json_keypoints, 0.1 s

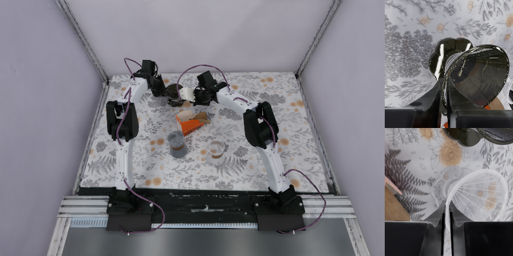R 500 13 78, 36 52 -78, 91 2 42, 5. L 559 184 77, 50 -30 -81, 16 -89 42, 4. Camera -162 6 947, 50 4 -86, 1 -100 -4
{"right": {"points": [457.7, -49.1, 171.6, 489.1, 12.5, 72.8, 511.6, 12.9, 83.3]}, "left": {"points": [498.8, 220.3, 174.5, 560.4, 173.3, 82.0, 556.6, 195.0, 71.7]}}

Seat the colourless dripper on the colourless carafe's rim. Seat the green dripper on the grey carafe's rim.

{"right": {"points": [437.5, -49.9, 214.0, 478.5, 2.4, 113.6, 496.6, 0.5, 122.0]}, "left": {"points": [490.6, 235.8, 221.1, 541.3, 179.1, 127.8, 540.2, 196.8, 118.6]}}
